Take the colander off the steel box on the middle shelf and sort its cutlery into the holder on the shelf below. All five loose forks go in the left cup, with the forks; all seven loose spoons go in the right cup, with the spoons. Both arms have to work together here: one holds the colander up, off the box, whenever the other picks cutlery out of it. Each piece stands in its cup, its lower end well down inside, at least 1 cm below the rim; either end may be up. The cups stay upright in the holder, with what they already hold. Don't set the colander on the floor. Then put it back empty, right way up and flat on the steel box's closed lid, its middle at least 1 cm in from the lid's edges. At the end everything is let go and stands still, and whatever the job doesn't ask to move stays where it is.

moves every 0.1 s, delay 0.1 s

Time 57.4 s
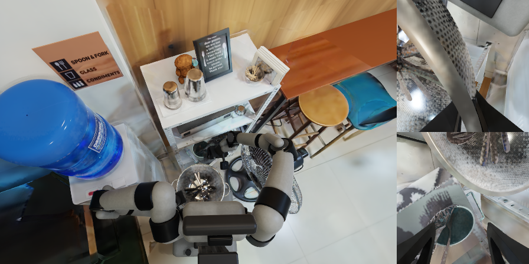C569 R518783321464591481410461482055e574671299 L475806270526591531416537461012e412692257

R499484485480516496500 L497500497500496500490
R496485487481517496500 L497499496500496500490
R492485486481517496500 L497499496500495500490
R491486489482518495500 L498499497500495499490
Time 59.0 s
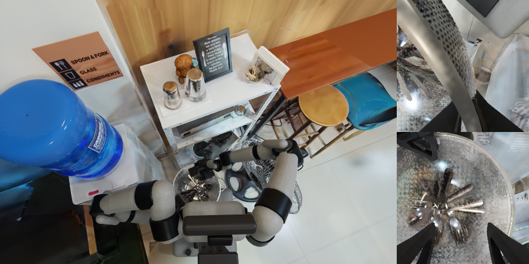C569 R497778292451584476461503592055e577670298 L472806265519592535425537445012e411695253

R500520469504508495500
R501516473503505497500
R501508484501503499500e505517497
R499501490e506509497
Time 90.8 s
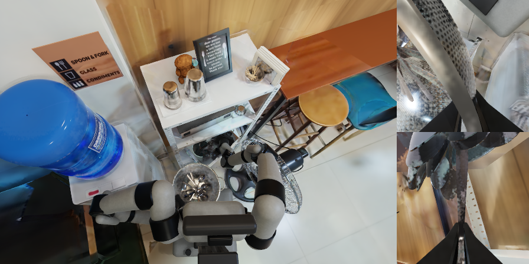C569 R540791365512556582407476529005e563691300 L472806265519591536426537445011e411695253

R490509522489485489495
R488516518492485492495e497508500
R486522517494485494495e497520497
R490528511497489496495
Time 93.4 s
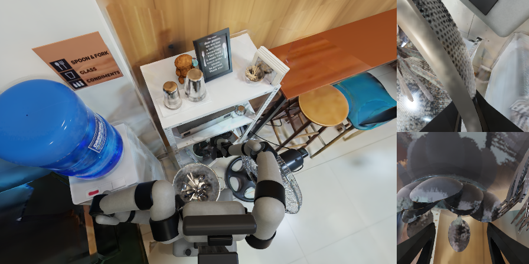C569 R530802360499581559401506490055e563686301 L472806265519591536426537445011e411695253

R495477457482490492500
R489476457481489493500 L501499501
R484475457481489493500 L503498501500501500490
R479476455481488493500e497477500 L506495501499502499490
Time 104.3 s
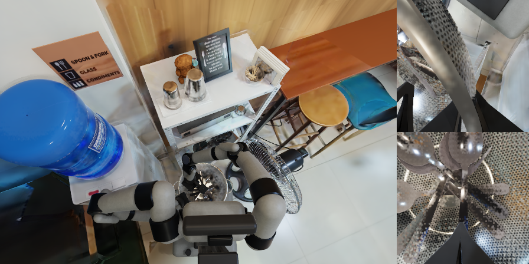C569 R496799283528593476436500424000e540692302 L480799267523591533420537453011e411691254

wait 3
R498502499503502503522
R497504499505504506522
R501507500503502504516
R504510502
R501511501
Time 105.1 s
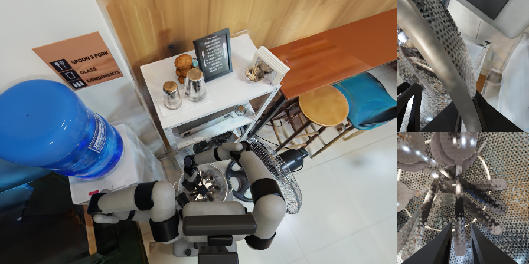C569 R495800283522595479433500426020e543692302 L480799267523591533420537453011e411691254

R500511499
R499511496
R499510496
R499508495
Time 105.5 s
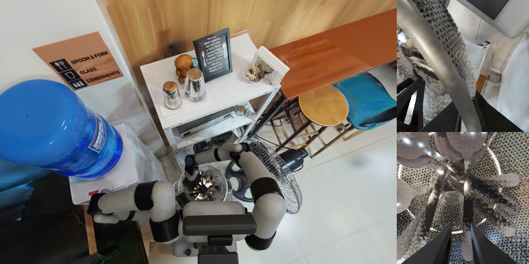C569 R496804285522596480431500427020e543694302 L479799267523592533420537453011e411691254

R500507496
R500505497
R501504497 L502499500
R501504498 L503499500
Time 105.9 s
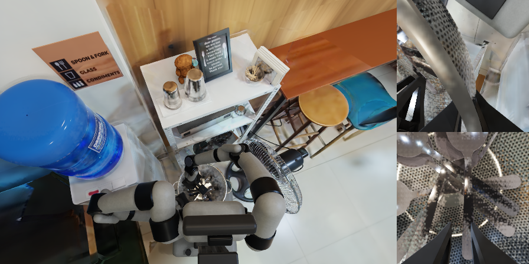C569 R495804284521596480431500427020e542695302 L479800267522592533420536452011e411691254

R501504498 L503499500
R501503498 L503499500
R501503497 L503499500
R501503498 L503499500
R501502498 L503498501
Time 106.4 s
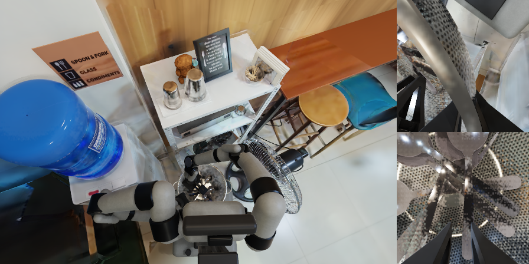C569 R495805284521596480432500426020e542695301 L479800267522592533420536452011e411691254

R502502499 L503498501
R502501499 L503498501
R501501499 L503498501
L502498502
L503498501
L502498502
L502498501
L502499502
L502499501
L502499501
L502499501
L502499501
L502499501
hold
R501495500
R501489500
R498488500503500502510
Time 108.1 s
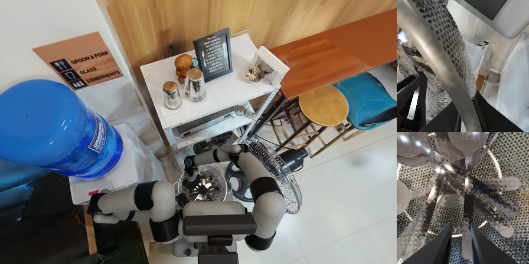C569 R495804283521595479433499426020e542695302 L480799267523591533420538453012e411691254

R497490504505501504510 L494504498
R501496504504500502506 L485509494497499504490
R503500504 L486508494497499504490
R502504503 L492505495498499503490
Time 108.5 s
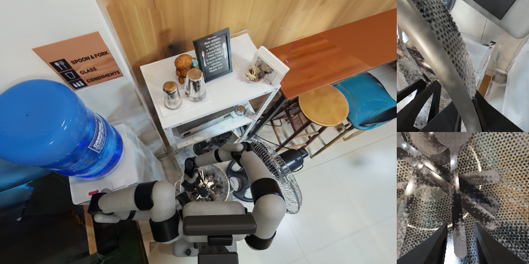C569 R494802282518597483433499426029e544693302 L481798268525591534420539454012e411692254

R500507502 L496503496
R501507503 L499501497
R499506498
R497504498
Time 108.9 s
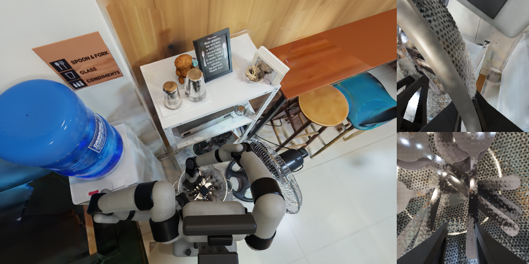C569 R495804284519597484433501426029e544693302 L479800267522592533420537453012e411691254

R499503499 L502499501
R500502500 L503498502
L504498501
L504498502
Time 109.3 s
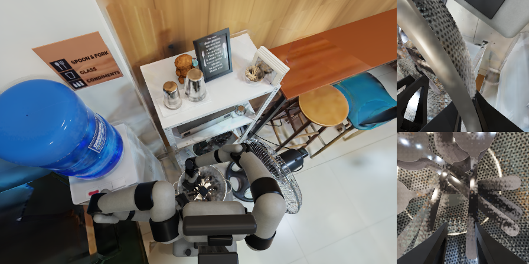C569 R495805283519597483433500426029e544694302 L479800267522592533420536452012e411691254

L504498502
L504498501
L503498501
L503498502
L503498502
L503498501
L503498501
L503498502
L503498502
L502499501
L502499501
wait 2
R500494501
R500487501
R498479500
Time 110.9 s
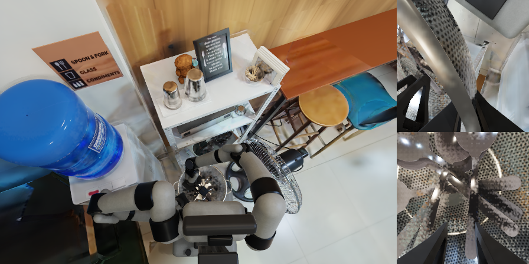C569 R495804283518597483433500426029e544693302 L480799267524591534420538453012e411691254

R500474503 L491506497498499503490
R501483505 L482510494497499505490
R499492506 L486508495497499504490
R500497503 L492504497498499502490
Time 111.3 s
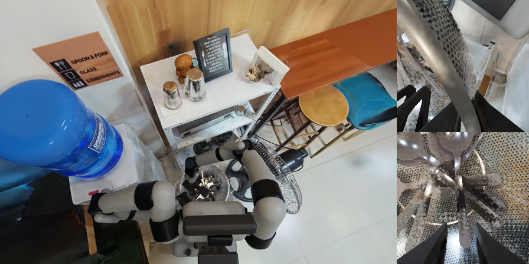C569 R495798282519597483434500425029e545689303 L481798268525591534420539454012e411692254

R500497502 L496502498
R499497502
R499497502
R498497502
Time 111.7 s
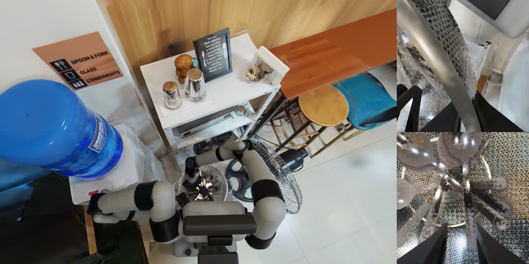C569 R495798282519597483434500425029e545689303 L480799267524591533420538453012e411691254

hold
hold
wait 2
R504502494497498498496
R507503489495496495500
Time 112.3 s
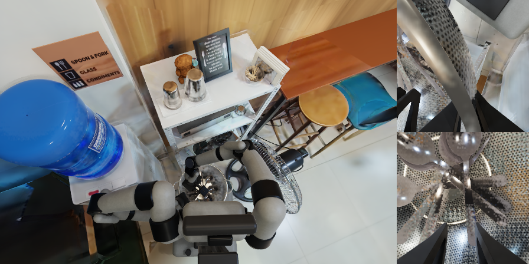C569 R495797283519597483433500425029e545689303 L480799267524591533420538453012e411691254

R509505486494495493500
R505504482494494494500
R507505480494494494500
R508505483494495494500
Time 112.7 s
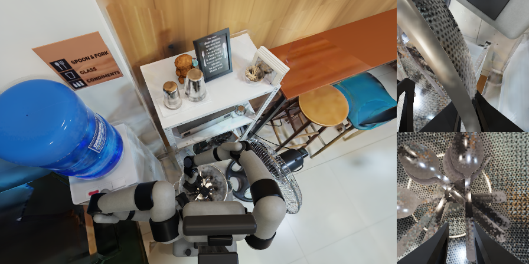C569 R498798279528594478437501422026e542690303 L480799267524591533420538453012e411691254

R504507489496497497500
R500509494
R500511496
R501511497
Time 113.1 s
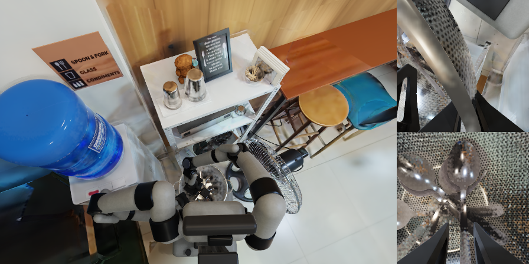C569 R500800277532591476439501421026e540693302 L480799267524591533420538453012e411691254

R500509496
R499508496
R500506496
R500504496
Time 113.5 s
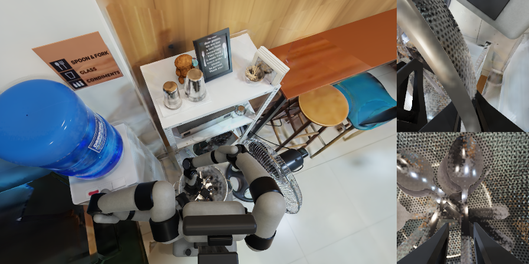C569 R500803277532591476439501421026e540696301 L480799267524591533420538453012e411691254

R500503497e502507498
R500503497e502507498
R499502497
R502502499
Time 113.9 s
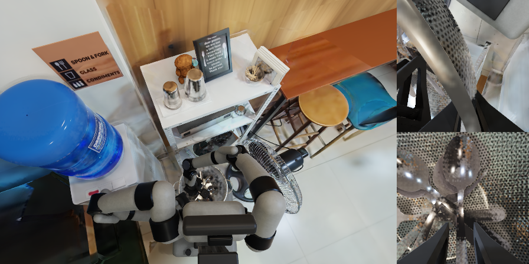C569 R500803276532591475440500420026e540697300 L480799267524591533420538453012e411691254

hold
hold
hold
hold
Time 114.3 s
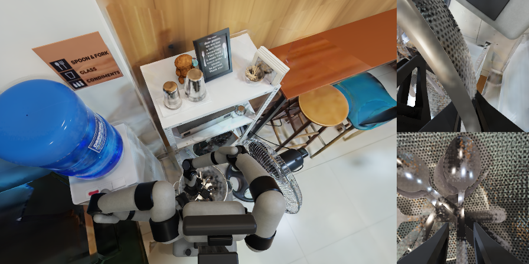C569 R500804275533591476440500420026e540697300 L480799267524591533420538453012e411691254

hold
R500501500
R500502500
R500502500500500500474
R500501500500500500474
R499501501501500500488 L502499501
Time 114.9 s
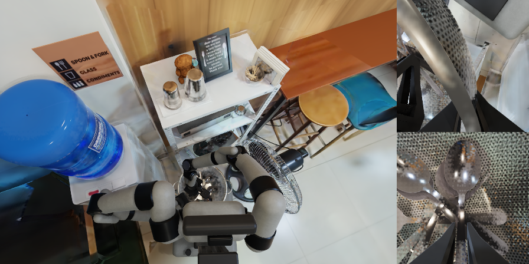C569 R500804275533591475441499419010e540698300 L479800267523592532420537453012e411691254

R499500501501500500492 L503498501
R498500501500500500492 L503499501
R499500500500500500492 L503499501
R500496501 L503499501
